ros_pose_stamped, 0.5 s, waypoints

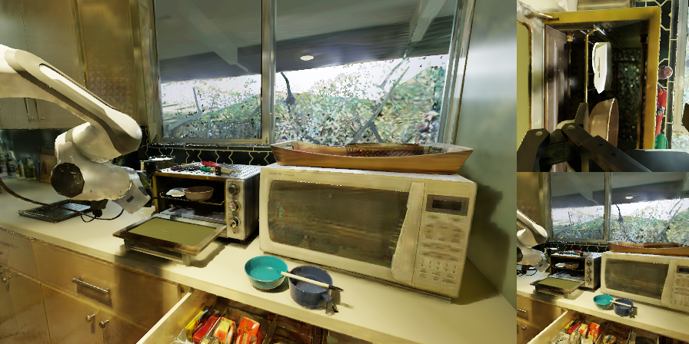R 628 140 229, 88 39 -26, 26 6 96, 88. Camera 126 -545 411, 86 48 -18, 49 -87 0
pose: {position: {x: 0.6280, y: 0.1399, z: 0.2287}, orientation: {x: 0.451, y: 0.653, z: 0.518, w: 0.320}}
gripper: {position: 0.0880}

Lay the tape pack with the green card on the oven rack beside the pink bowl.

pose: {position: {x: 0.6298, y: 0.1401, z: 0.2298}, orientation: {x: 0.450, y: 0.653, z: 0.518, w: 0.321}}
gripper: {position: 0.0879}
